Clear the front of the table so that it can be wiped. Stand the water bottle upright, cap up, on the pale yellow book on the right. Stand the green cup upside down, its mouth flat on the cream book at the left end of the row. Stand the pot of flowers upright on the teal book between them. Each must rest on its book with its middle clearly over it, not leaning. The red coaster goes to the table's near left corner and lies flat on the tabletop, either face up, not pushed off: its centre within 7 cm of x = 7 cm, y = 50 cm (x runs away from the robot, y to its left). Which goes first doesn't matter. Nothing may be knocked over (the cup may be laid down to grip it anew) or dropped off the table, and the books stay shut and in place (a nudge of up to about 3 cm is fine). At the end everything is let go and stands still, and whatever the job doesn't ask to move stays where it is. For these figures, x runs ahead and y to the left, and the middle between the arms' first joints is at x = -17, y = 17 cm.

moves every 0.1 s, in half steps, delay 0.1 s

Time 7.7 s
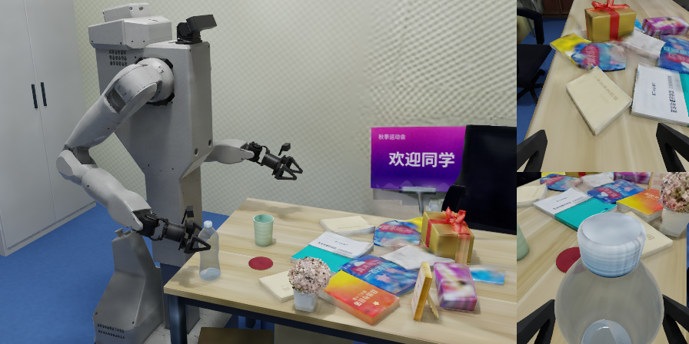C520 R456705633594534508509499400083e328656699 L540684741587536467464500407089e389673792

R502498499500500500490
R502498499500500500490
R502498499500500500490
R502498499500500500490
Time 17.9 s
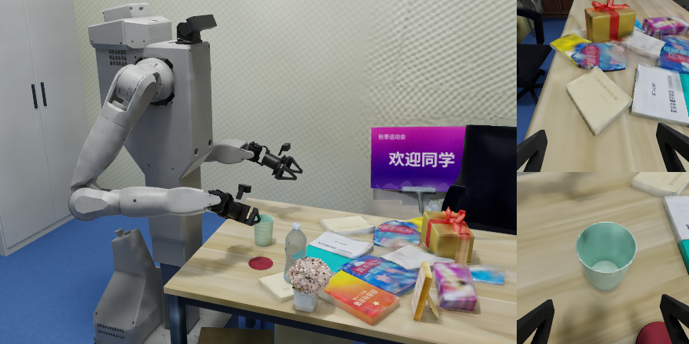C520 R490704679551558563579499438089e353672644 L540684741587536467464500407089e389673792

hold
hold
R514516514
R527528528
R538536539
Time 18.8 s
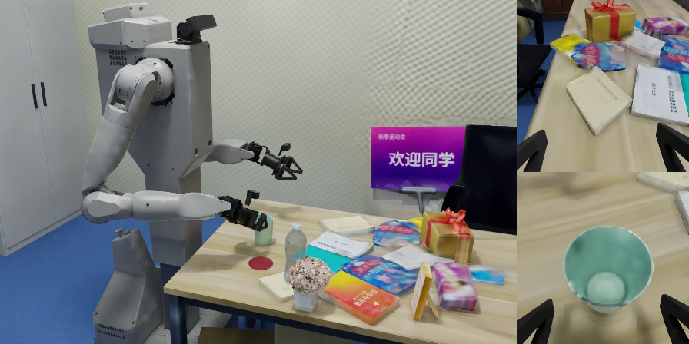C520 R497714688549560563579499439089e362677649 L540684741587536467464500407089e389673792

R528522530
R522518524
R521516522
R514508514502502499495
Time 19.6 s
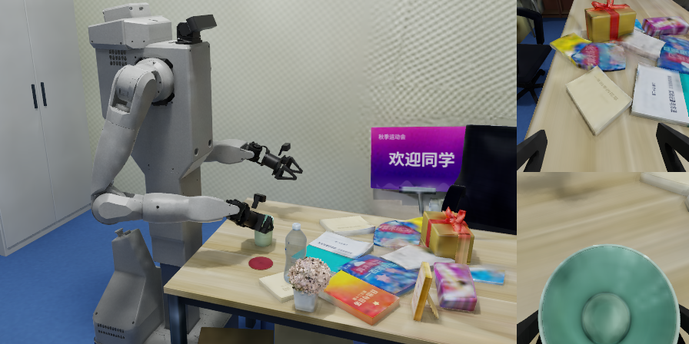C520 R503720695550559564579500439080e368679654 L540684741587536467464500407089e389673792

R501498502500500500492
R501498502500500500495
R500498500500500500495
R500484500500500500506
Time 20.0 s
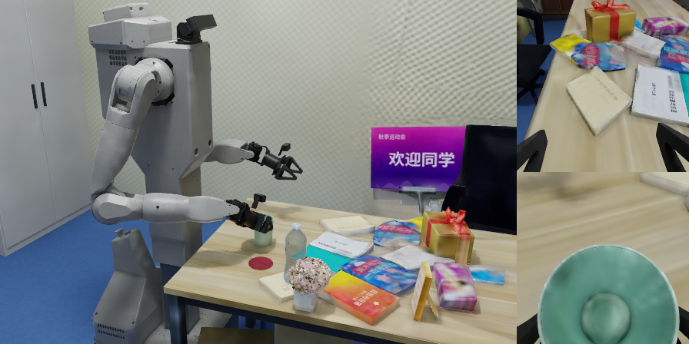C520 R503720695550559564579500439077e368679654 L540684741587536467464500407089e389673792

R500470500
R501450502
R501436502
R502458499
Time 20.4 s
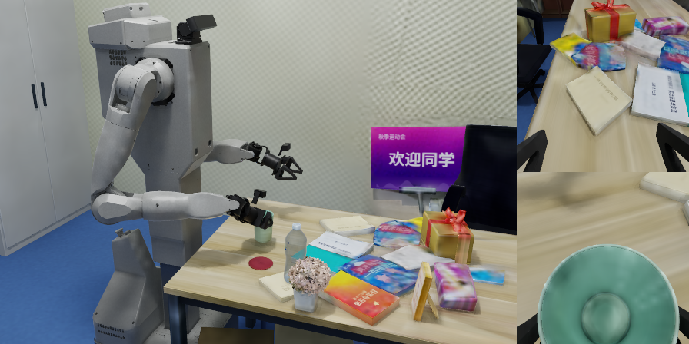C520 R503714695549559564579500439077e368679654 L540684741587536467464500407089e389673792

R501482497
hold
hold
hold
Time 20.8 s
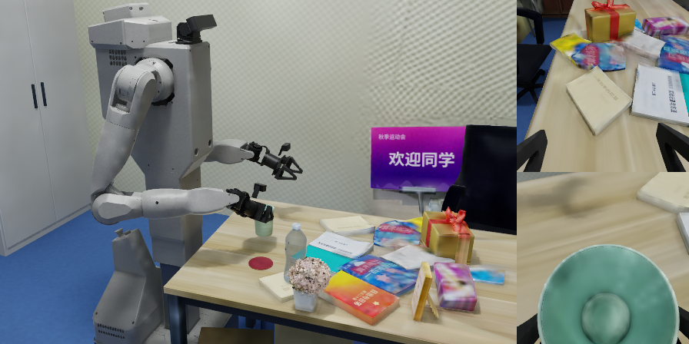C520 R503710695550559564579499439077e368679653 L540684741587536467464500407089e389673792

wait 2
R502492499516500503500 L483502495487506500500
R504482499531502508500 L468506493477512500500
R508478497536504510500 L458512496472514500500
R507476506537502508500 L456516497473514501500
R507474508537500508500 L456516495471514502500
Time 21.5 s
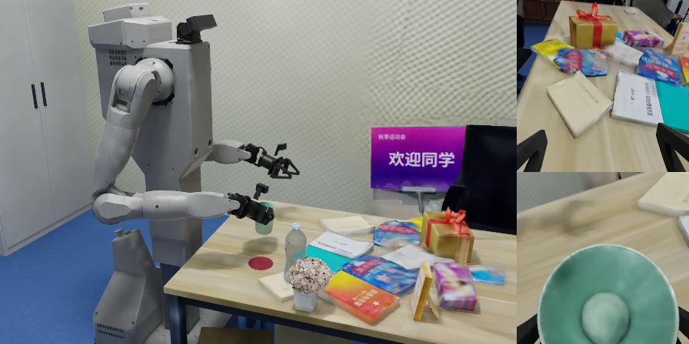C520 R504706694548548573578515439077e369680656 L535684739584528454456485411089e385671794

R507476506538502510500 L457514494472514500500
R510476503538502510500 L457514494472512500500
R511474500537502508500 L457516494471512502500
R510474503537502508500 L459514494471514502500e481484518
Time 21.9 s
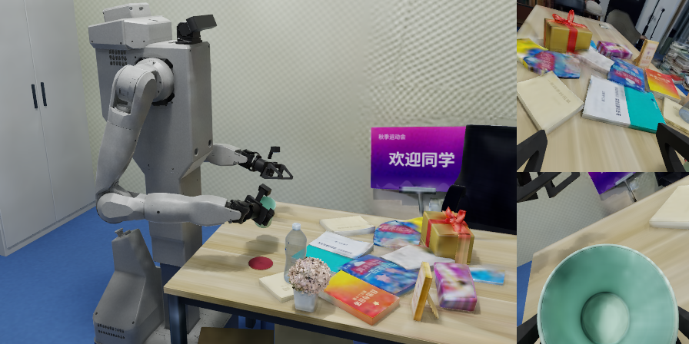C520 R504701694546530584576535446077e372681661 L527685737578516440447468422089e379667796

R510472503538502510500 L460514491473514501500e485486516
R510474505538502510500 L461514487475514501500
R510472503537502508500 L460512485472514500500
R511472502537502508500 L459512481470514500500
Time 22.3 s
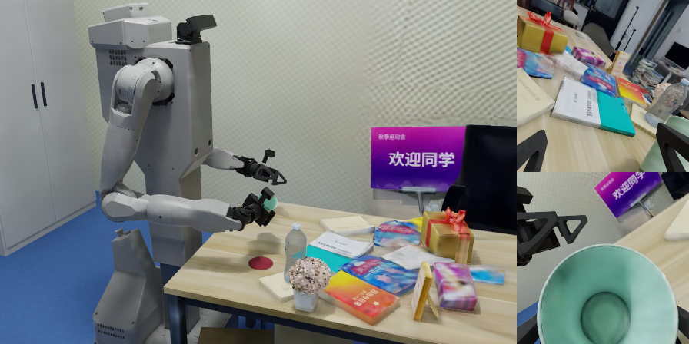C520 R506696694545511588572553456077e375682666 L519686735572502430439453436089e376665798

R510472503538502510500 L460514478473514501500
R511472502538502510500 L461514476473514501500
R510470503539502507500 L462512473472514500500
R510474503539502507500 L465512468472512500500
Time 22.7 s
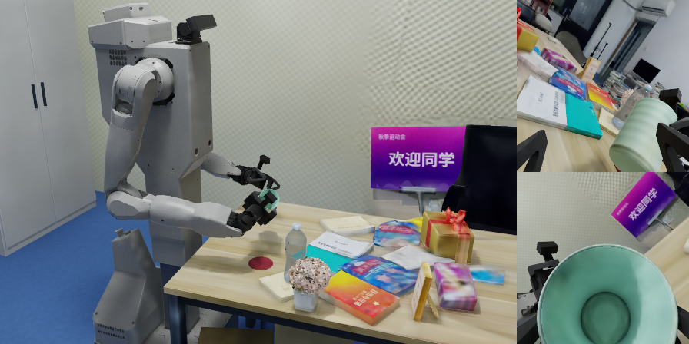C520 R507691694546491588568567471077e378682673 L511688730563487424433442454089e375665798

R508474504538502510500 L466512466470512500500
R508476504535500508500 L470508466472512500500
R505476502530500506500 L477508472477510500500
R505482502525502506500e499500503 L481506477483508500500
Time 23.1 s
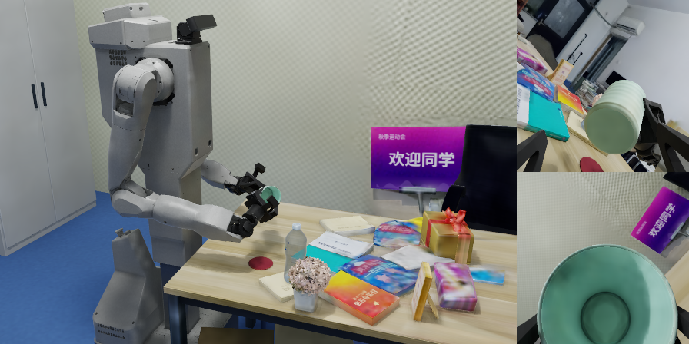C520 R509686694548473583564576488077e380683679 L503690723556472422429435473089e376666795

R503490501514502503500e493500486 L491502486489504500500e509504507
R497496499510500503500 L491500488491504499500e510504509
R499498498510500503500 L492502490491504499500
R502492499513500501500 L493504492491504499500
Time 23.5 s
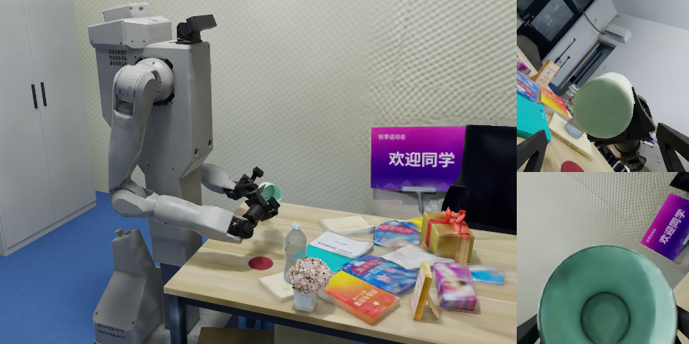C520 R509684693550466580562579495077e380683679 L500691720553465422428433481089e377666795

R501492504513500501500e495500487 L492504490492504501500
R501490504514500503500e491500480 L491502488492504501500
R498496501510498503500 L492500490491504499500
R500496494507500502500 L493500492491502499500
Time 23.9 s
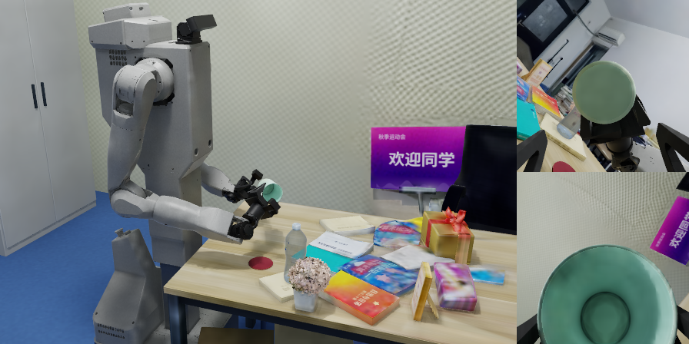C520 R510682694550460576560580503077e379683678 L498691718550461423428432487089e378667794

L498500494
Re497500491 Le505502509
Re497500491 Le506500511
hold
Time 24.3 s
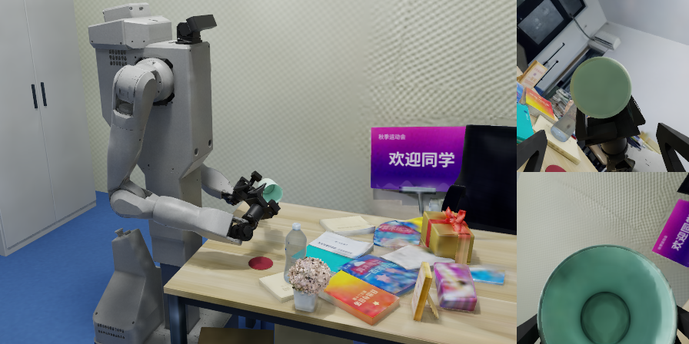C520 R510682693551458575559580505077e379683677 L497691717550458424427432490089e379668794

L503500503
hold
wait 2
L512490481
L525478463
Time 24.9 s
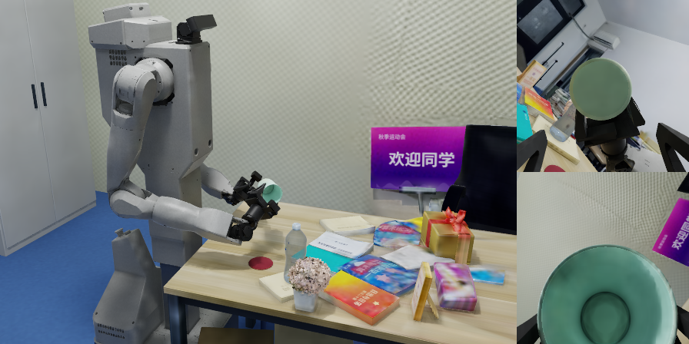C520 R510682693551458575559581505077e379683676 L498691717550459424428432490089e379668794

L534466447
Re494500477 L534458443
Re492500473 L531464450
R499502496 L525472459e526514488
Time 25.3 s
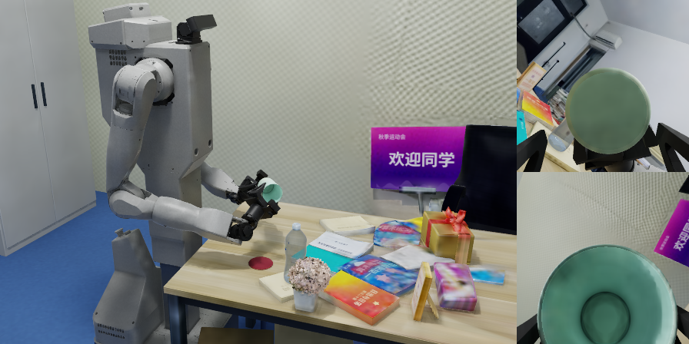C520 R509682694551457575559581506077e378683675 L504686708550459424428432489089e383671791

R502500495 L520480467e523512498
L515482471
Re495500481 L510488488502502499495
Re495500481 L504494494500502500495
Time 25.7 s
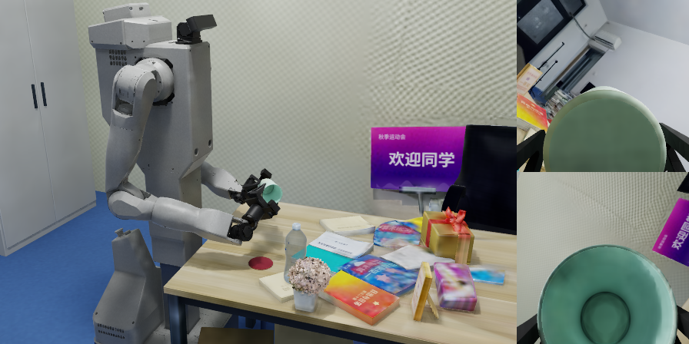C520 R510682693551458575559580505077e378683673 L508683702550459424428432490088e387673789

R499502496 L499498498500500500492
R500502496 L499500498500500500492
L497500499500500500492
L497500499500500500492
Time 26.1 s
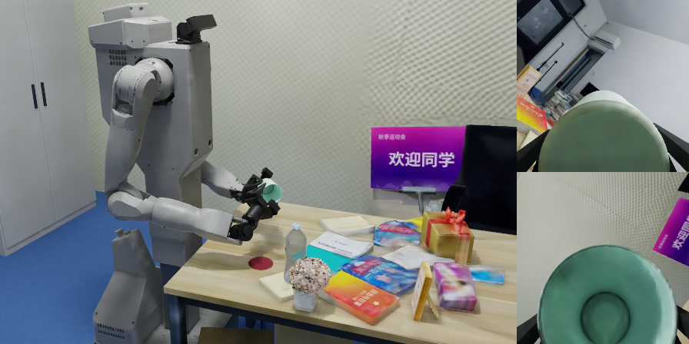C520 R510682693551458575559581505077e378683672 L508682701550459424427432490076e388673789

L497498499500500500492
L500500500500500500492
L500500500500500500495
L500500500500500500495
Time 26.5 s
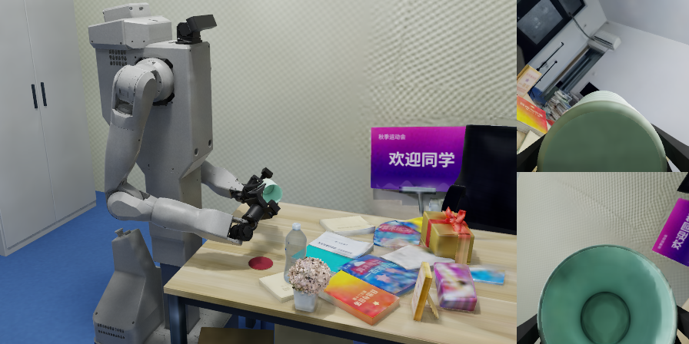C520 R510682693551458575559581505077e378683671 L508682701550459424427432490072e388673789

R500498500500500500514 L500500500500500500506
R498498501500500500514
R498500501500500500509
hold
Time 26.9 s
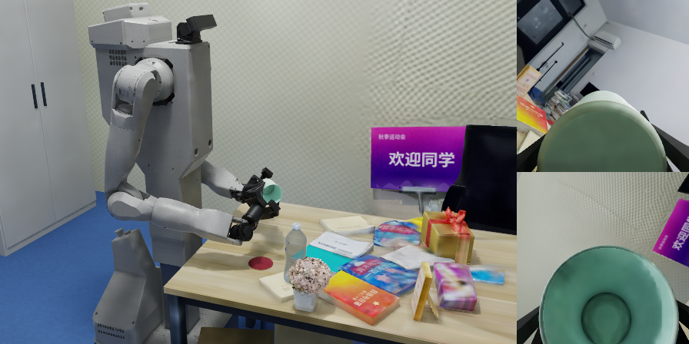C520 R510682693551458575559580505089e378683671 L508682701550459424427432490072e388673789

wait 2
R484514478
R469528456
R476524464
R475528456494504502500 L503510514506502500500
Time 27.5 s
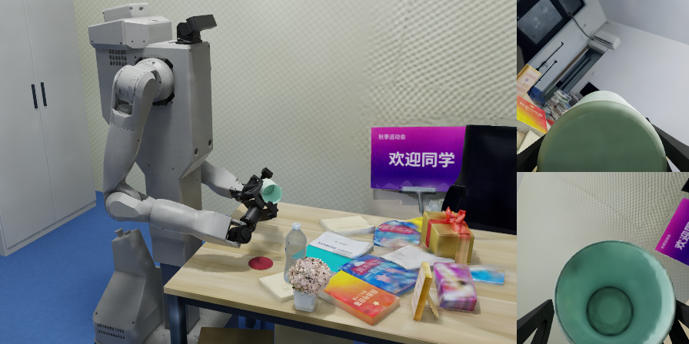C520 R507683689550457575560580506089e376682668 L508682701550459424427432490072e388673789

R472522448489506500500e470492458 L504518528513504500500
R465526438487508499500e465490451 L506524540516504498500
R467524427478512498500 L533520532526506497500
R472516425471516496500 L556516518535510498500
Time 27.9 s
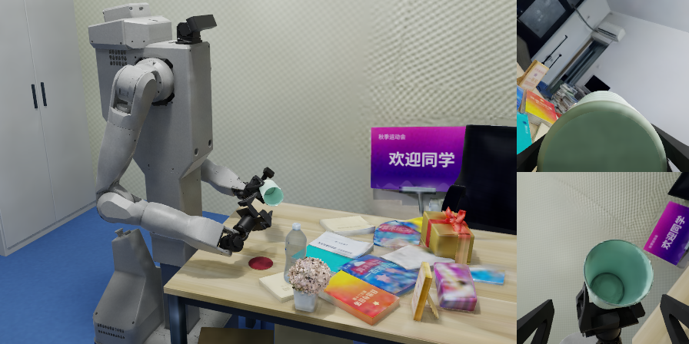C520 R502688678553463576560580497089e371681661 L510686706548466419427433485072e390673794

R483504459480510497500 L544500509522506496500
R482504462479510495500 L553490510521506494500
R481508449473516495500 L560502508531508497500
R476510436466518495500 L568512511539512496500
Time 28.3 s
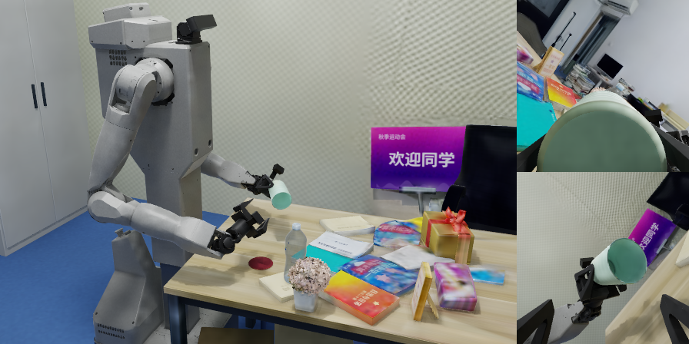C520 R499689668559473576562575478089e365679655 L519689708544483412427436476072e399675801

R474512424466518493500 L582498521540510492500
R474510431466518493500 L581498517538510492500
R475508432466518495500 L577502512538512494500
R474510435466518495500 L577504512538512494500
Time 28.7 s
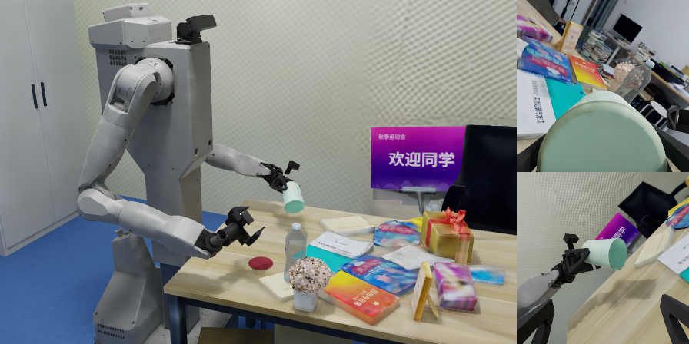C520 R495691653569488572561563452089e358676651 L533692711538508408423447464072e416676810

R475510432466518495500e467486497 L580504515538510494500
R484506461482510496500e482494504 L554498512522506496500
R484506463482510496500 L551498511524506495500
R482510451475514494500 L557510511532508499500
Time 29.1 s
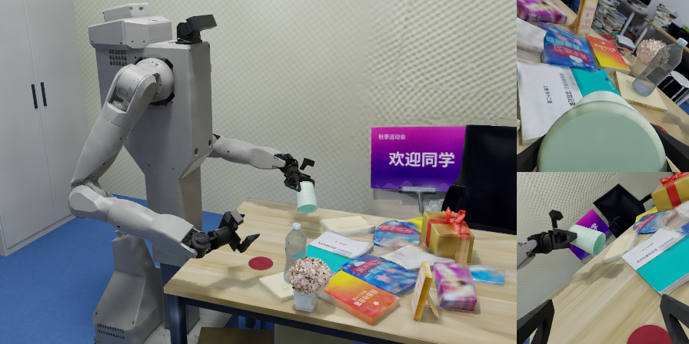C520 R491692640576499565557550434089e352673649 L546693714533527410420457458072e434675815

R475510432466518495500 L573512514539510496500
R473510427466520495500 L594496523540508492500
R478508434468516495500 L587496521538508492500
R480510433470516494500 L578498516535510496500
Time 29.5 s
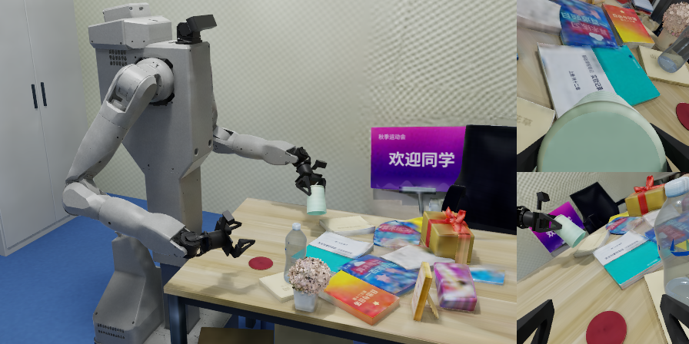C520 R488694627584509554549531419089e348671648 L558697716527550418417469453072e450671818

R487510454480510497500 L555496512522506496500
R490512450484508497500 L552496513522504496500
R496516437482508496500 L550500514525504497500e571464514
R496522427480508497500 L551504511527506499500e581458513
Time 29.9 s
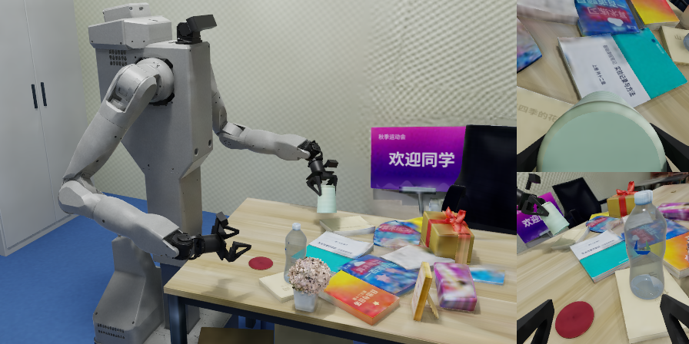C520 R485695617588513546544516412089e346669646 L568699718524564427414479453072e465667819

R500512447487506499500 L546488515515504494500
R505510451490504497500e521508488 L550484516515502494500
R508518442490502497500e531510480 L547498511520504497500
R514524427490502497500 L548506510525506499500
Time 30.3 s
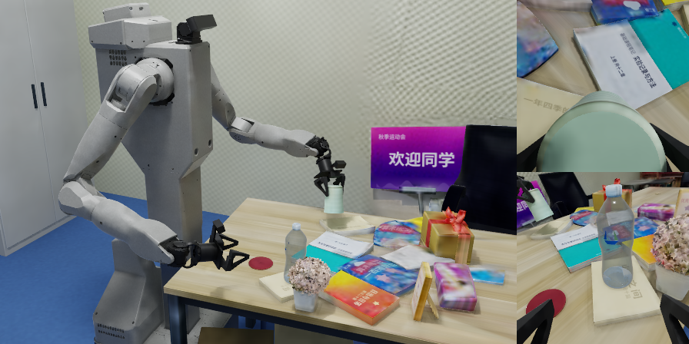C520 R485698606590516542541507409089e348669643 L575699720523574436413487453072e477660821

R508514448493502498500 L541490508514504497500e552466502
R512512446493500498500 L547490512515502494500e554462501
R517518443495496498500 L551504517520504497500
R520528427496498500500 L557512517525506497500
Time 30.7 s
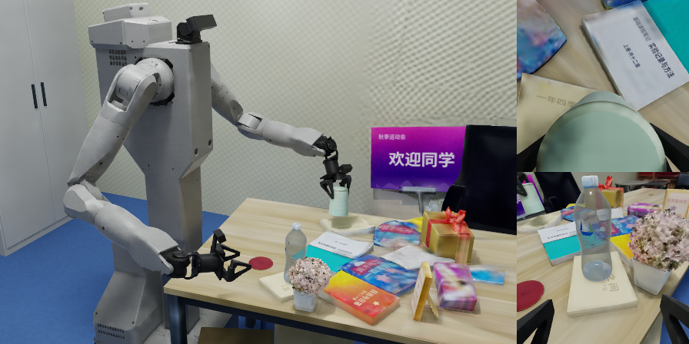C520 R487702595590516541541502409089e354670638 L581702721520581446411493456072e486655819

R516512445 L543496508514502497500
R518510451497496497500 L533500503508500497500
R520518446499492498500 L522518501506502498500
R526532426500496500500 L517538505508502499500
